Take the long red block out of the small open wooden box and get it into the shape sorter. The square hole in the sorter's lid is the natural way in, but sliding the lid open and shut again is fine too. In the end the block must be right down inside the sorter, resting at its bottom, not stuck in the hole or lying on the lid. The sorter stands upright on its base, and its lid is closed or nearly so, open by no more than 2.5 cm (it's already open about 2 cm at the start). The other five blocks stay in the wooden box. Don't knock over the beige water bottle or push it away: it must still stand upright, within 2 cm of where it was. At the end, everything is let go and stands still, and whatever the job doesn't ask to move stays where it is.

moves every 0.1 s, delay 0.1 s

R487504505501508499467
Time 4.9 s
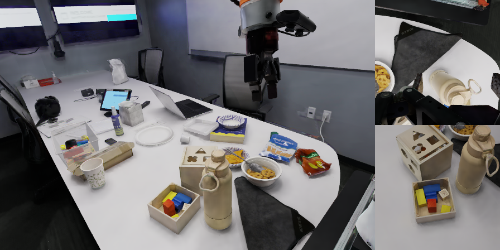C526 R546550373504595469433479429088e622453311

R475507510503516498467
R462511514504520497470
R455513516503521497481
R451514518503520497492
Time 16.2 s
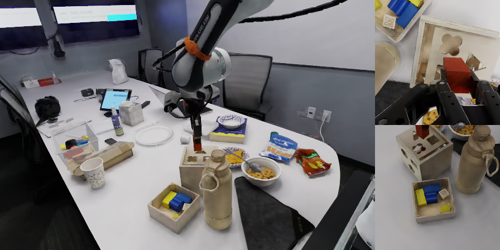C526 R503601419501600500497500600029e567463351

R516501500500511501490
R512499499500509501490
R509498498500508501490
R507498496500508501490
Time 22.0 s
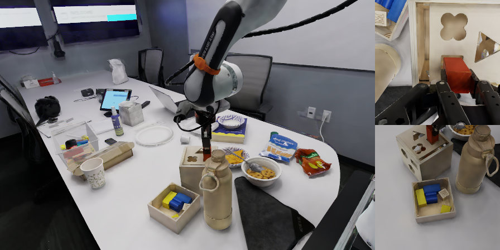C526 R510611417500600499512500599029e565465353

R500513501
R500513501
R500513501
R499513501
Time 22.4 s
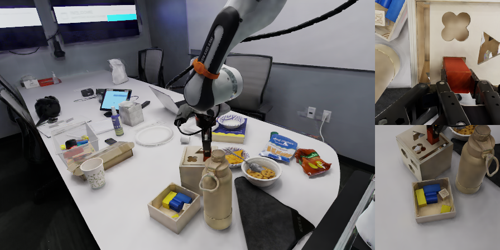C526 R511614417500600500512500599029e564467354

R499513501
R499513502
R499510502
R498508502
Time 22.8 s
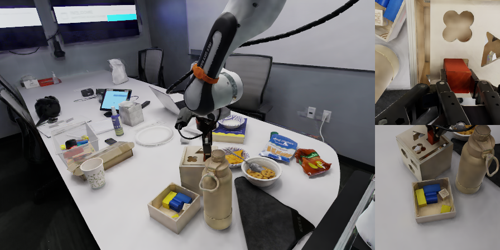C526 R511617417501600500512500599029e562468355

R498505503500500500516
R498503503500500500516
R498503503500500501516
R498503502500500501508
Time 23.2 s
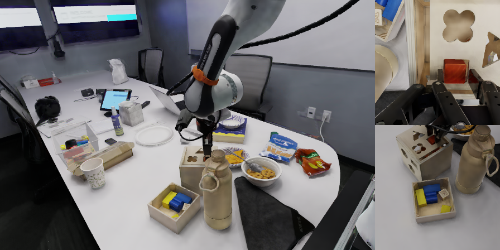C526 R511618417500600500512500599046e562468355

R498503502
R499502501
R499502501
hold
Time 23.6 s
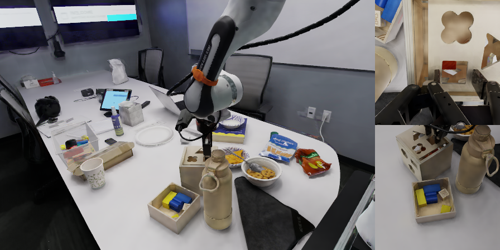C526 R511618418500600500512501599045e562469356

hold
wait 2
R500492500
R500485499
R500468499500500499540
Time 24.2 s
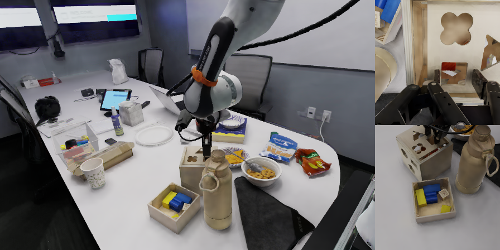C526 R510618418499600500512500599045e562468356

R502453498500500499540
R505443496499500498539
R507440493499501498529
R508455491499501498519
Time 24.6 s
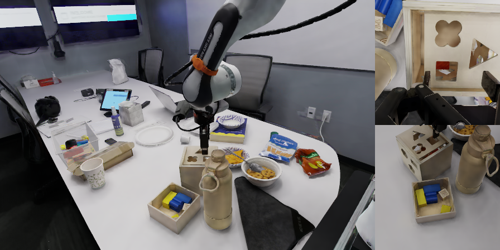C526 R508607420498600501511499599078e566465353

R510472490499502497510
R512487489499502496500
R513496489499502496500
R512498489499501496500
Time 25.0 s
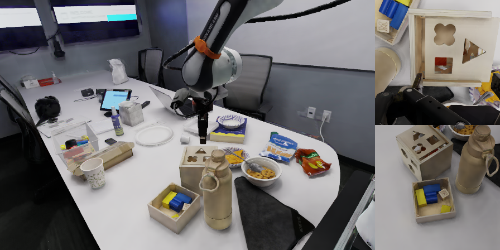C526 R508600420497600501511500599088e571461351

R512497490499501496500
R509496491499501497500
R506494494
R503495497
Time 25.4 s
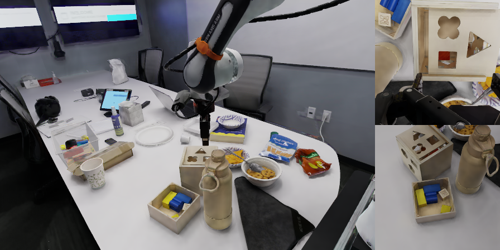C526 R510600418500600500512500599088e571461350

R502497499
hold
hold
hold
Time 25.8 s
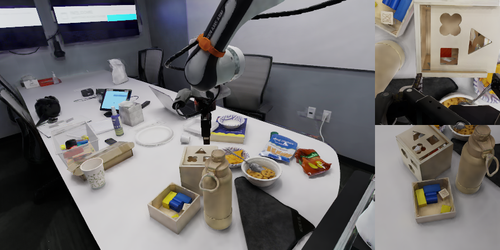C526 R511599417500600500512500599088e572460349

R499501501
R498501501
R498501501
R498501501
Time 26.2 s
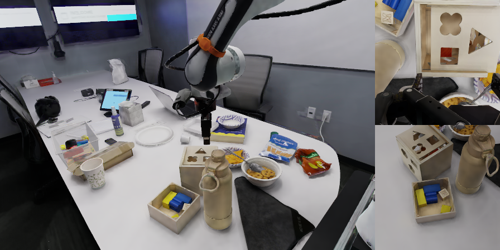C526 R511599417500600500512500599088e572460349

R498501501
R498501501
R498501501
R499501501
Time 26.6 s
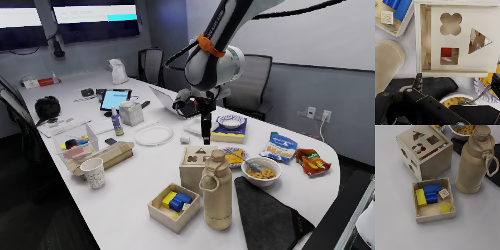C526 R511599417500600500512500599088e572460349

R499501501
R499501501
R499501501
R499501501
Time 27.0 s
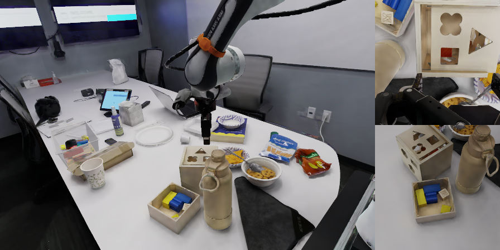C526 R511599417500600500512500599088e572460349

R499501502
R499501502
R499501502
R499501502
R499500502
done
